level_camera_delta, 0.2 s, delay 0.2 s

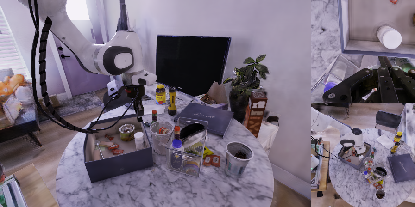R -85 355 563, 4 100 0, -30 1 95, 3. Camera 571, -2 45 89, 100 4 0

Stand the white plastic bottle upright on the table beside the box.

R482546522503498493559
